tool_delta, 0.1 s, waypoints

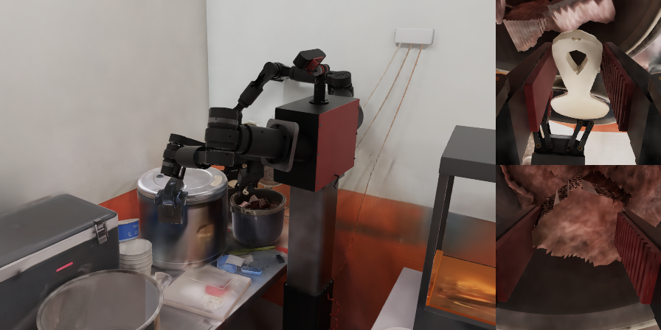R -62 885 2084, 9 99 -12, 94 -5 33, 49. L -18 816 1866, -15 74 66, -93 12 -35, 32. Camera 1045, 0 34 94, 100 0 0

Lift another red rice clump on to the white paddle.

R502499479500500499499 L501500500501501500468
